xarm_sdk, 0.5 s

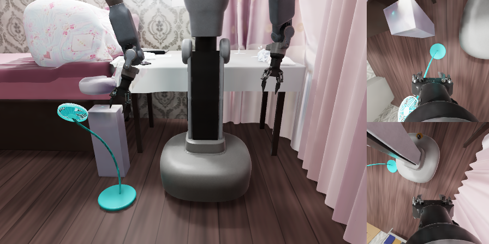R -239 -328 -57, -23 16 -96, 28 -94 -22, 71. L -301 465 -136, -24 36 -90, -16 -93 -33, 70. Camera -1553 -3 353, 91 8 -40, 8 -100 -3
right.set_servo_cartesian([-238.7, -328.0, -56.9, -167.3, 9.8, 18.8])
right.set_gripper_position(581)
left.set_servo_cartesian([-301.3, 464.9, -135.6, -160.0, 16.3, -3.7])
left.set_gripper_position(573)

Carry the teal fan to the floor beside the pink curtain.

right.set_servo_cartesian([-238.7, -327.9, -57.0, -167.3, 9.8, 18.7])
right.set_gripper_position(577)
left.set_servo_cartesian([-375.3, 513.8, -181.1, -158.5, 24.7, -27.8])
left.set_gripper_position(570)
